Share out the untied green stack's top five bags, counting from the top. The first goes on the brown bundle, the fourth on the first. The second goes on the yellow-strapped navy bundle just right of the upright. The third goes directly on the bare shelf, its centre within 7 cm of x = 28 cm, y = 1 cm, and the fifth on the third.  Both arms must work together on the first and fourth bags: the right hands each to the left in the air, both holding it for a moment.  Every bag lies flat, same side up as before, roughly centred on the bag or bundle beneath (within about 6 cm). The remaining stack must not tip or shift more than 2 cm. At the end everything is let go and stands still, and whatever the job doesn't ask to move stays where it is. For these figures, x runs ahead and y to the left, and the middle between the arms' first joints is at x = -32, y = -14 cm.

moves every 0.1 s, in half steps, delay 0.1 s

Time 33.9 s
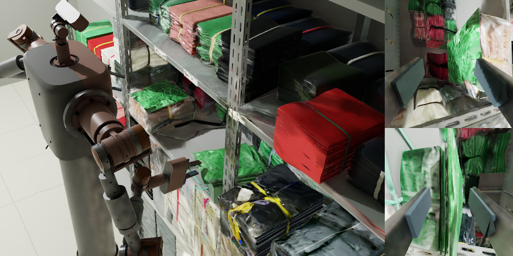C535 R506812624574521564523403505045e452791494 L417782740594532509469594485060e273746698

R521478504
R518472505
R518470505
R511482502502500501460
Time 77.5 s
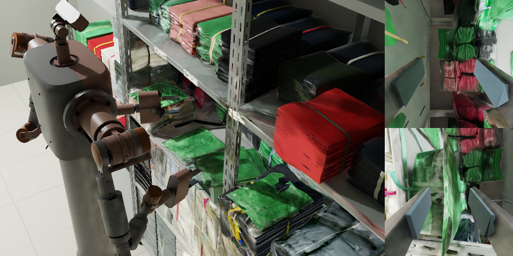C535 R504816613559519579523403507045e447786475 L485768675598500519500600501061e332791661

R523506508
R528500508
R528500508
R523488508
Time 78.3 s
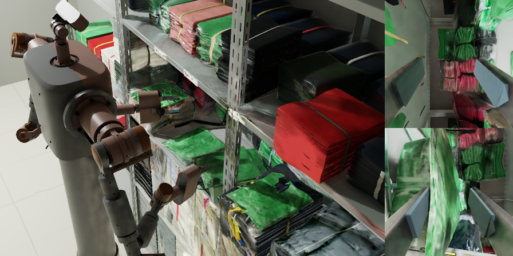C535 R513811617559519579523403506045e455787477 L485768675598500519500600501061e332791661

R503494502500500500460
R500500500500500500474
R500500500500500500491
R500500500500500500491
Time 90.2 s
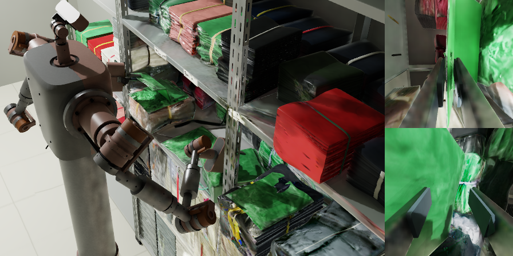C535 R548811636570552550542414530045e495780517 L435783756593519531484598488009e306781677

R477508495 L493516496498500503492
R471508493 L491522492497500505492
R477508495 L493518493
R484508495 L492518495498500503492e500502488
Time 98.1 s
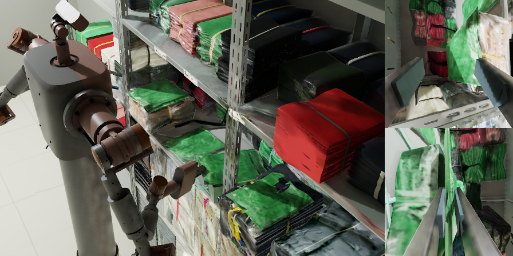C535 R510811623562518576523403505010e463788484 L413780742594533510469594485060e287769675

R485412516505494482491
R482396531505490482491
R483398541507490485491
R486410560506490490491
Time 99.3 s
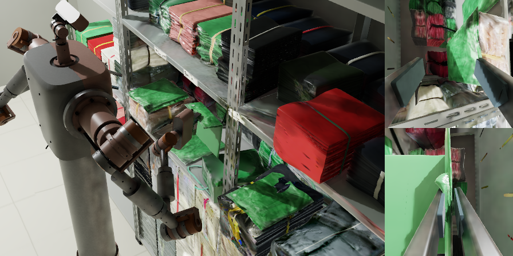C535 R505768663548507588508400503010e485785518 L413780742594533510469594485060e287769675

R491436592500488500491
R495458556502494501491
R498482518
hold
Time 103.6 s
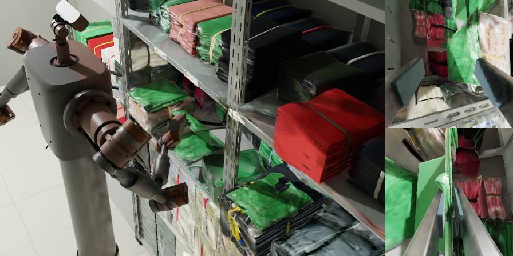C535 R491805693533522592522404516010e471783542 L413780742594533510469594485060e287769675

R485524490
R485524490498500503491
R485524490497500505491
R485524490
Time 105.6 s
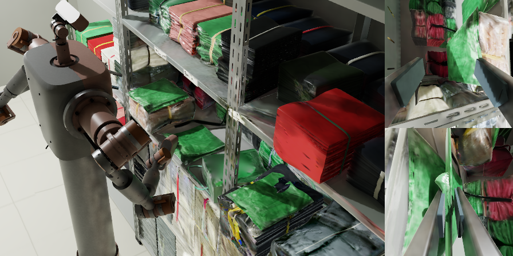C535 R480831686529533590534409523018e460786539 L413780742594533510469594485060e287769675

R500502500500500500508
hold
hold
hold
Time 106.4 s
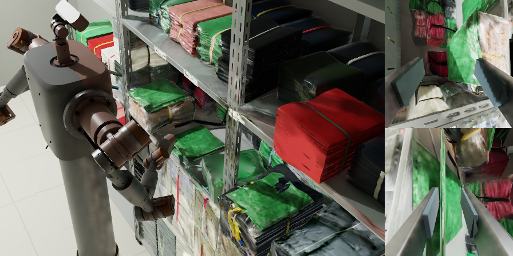C535 R476826682529533590534409522031e459788533 L413780742594533510469594485060e287769675

R444450438499500502514
R440444434499500502512
R462466459e472510458
R487492487e479504484
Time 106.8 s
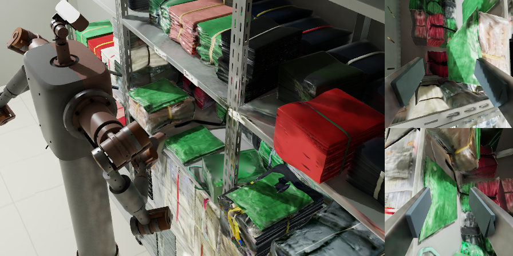C535 R465816671529533590534409523045e456791523 L413780742594533510469594485060e287769675

hold
hold
hold
hold
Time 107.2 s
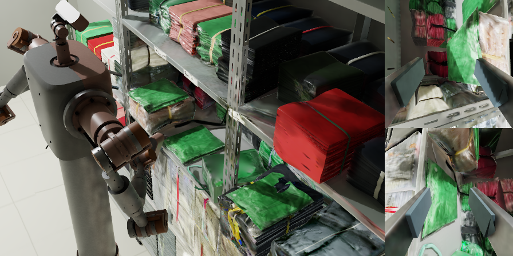C535 R466817671529534590535409523045e455791522 L413780742594533510469594485060e287769675

hold
hold
hold
hold
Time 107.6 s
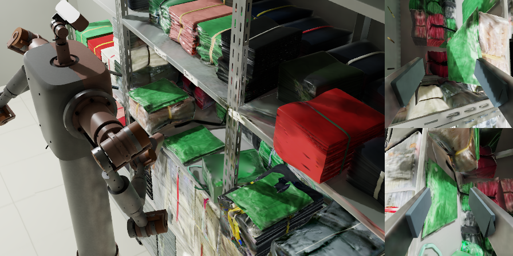C535 R466817671529534590535409523045e455791522 L413780742594533510469594485060e287769675

hold
hold
hold
hold
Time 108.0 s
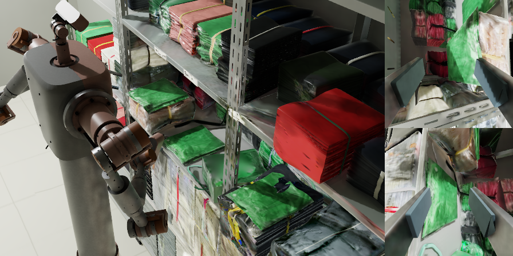C535 R466817671529534589535409523045e455791522 L413780742594533510469594485060e287769675

hold
hold
hold
hold
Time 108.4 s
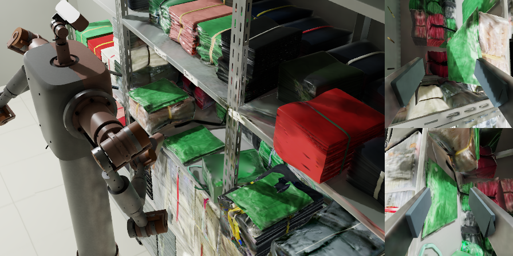C535 R466817671529534590535409523045e455791522 L413780742594533510469594485060e287769675

done
